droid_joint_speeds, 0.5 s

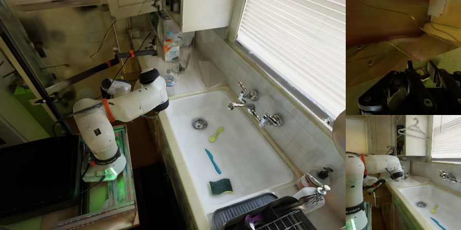R joints 19 87 60 -112 -140 131 155, 76 656 29, 15 56 -82, -6 83 56, 29. Camera 179 -520 1008, 18 65 -74, 96 -27 0

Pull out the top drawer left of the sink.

[0.03, 0.02, 0.01, -0.02, -0.01, -0.02, 0.03, 0.32]
